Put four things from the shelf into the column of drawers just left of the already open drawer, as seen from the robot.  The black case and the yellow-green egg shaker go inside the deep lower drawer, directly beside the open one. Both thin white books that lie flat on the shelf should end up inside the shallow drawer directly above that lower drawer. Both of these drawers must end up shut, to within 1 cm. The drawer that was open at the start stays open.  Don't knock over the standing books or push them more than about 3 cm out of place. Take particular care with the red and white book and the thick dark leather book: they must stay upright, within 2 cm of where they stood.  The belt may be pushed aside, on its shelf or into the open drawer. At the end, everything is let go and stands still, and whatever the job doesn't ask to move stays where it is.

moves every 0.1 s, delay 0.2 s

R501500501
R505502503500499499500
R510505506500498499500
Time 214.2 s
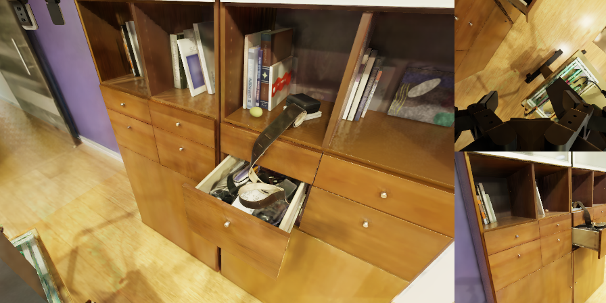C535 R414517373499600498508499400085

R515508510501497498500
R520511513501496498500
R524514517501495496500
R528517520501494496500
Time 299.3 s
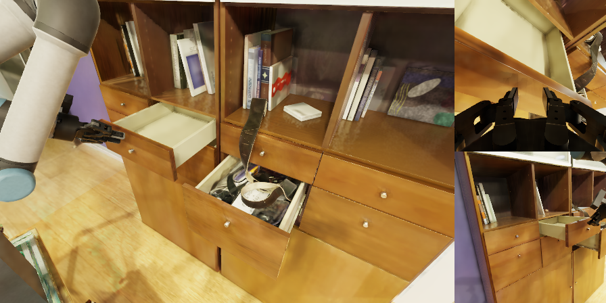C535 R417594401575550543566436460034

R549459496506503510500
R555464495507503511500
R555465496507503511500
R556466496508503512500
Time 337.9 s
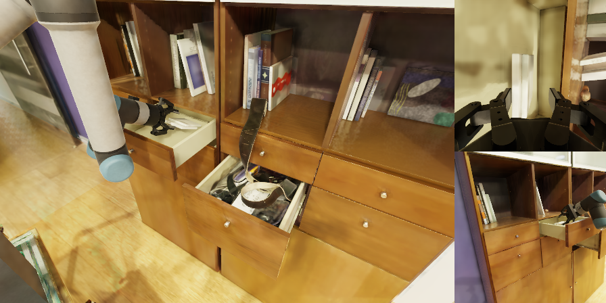C535 R451603446546550573527413542050

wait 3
R498504497496500503500
R497506494492500505500
R496507492490500506500
R495506492490500505500
R494506492490499506500
R495506492489499506500
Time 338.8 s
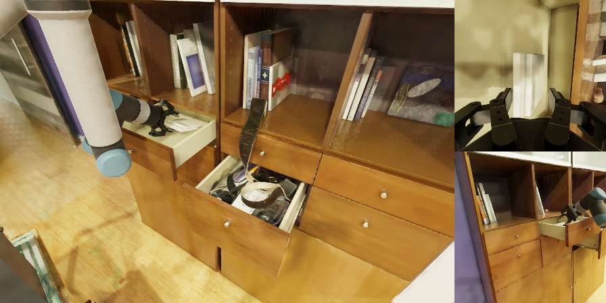C535 R450605444543559568532420550050

R495505492490500506500
R495504492490500505500
R494498492494500503500
R494493491497500502500
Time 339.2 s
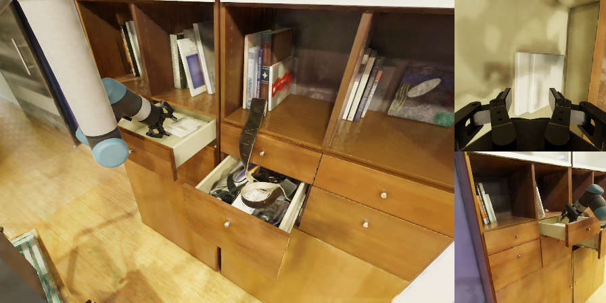C535 R448608440537571560538430560050

R494480490
R494470488
R491456484501503501500
R488450480502507502500
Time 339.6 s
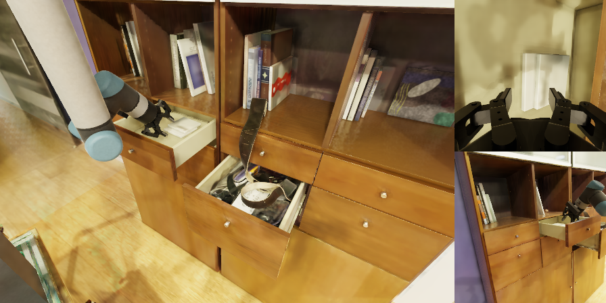C535 R445605437535575557540433563050

R484455475504513505500
R482467472505516507500
R480476471505518509500
R480476471505519508500
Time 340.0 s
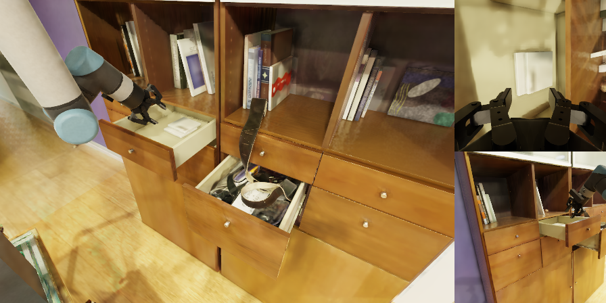C535 R440590430538574555549433556050

R481477471505519508500
R480477471505519508500
R480477471505518508500
R479477471506519508500
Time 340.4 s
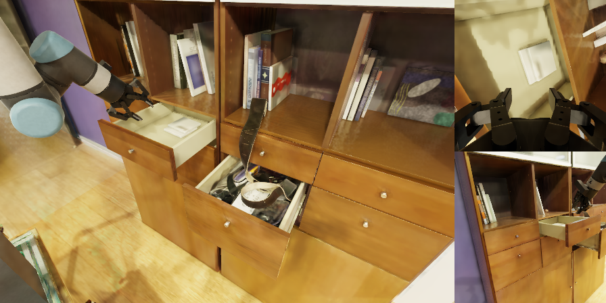C535 R433582420542575551567436538050

R479478471506519508500
R479478471506519508500
R487485482503512505500
R494493493501505502500
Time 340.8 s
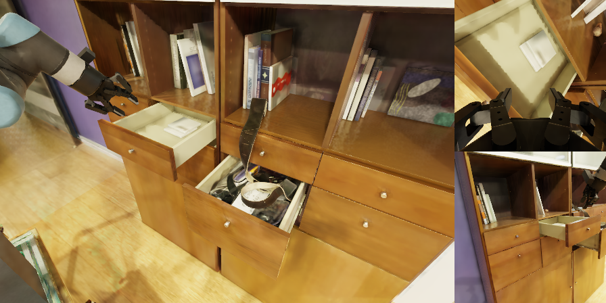C535 R425574409546576546580442515050

hold
hold
hold
R502504498501502502500
